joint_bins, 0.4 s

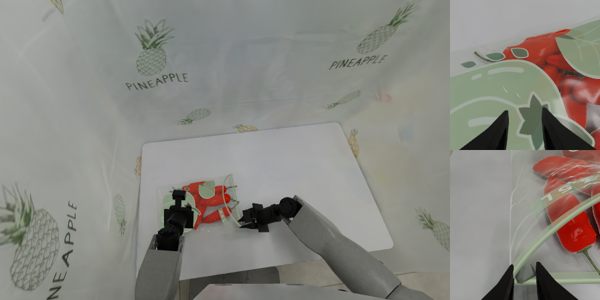R joints 2 -27 39 83 15 6 56, 315 -9 53, -14 76 -64, 98 17 -1, 20. L joints -30 5 -3 -102 2 30 0, 373 212 81, 66 -4 -75, -8 -100 -1, 31. Torso joints -90. Base. Camera 162 58 940, 47 0 -88, 0 -100 0

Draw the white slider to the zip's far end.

119 133 128 120 127 129 132 31 128 128 128 128 128 128 128 87 128 128 128 128
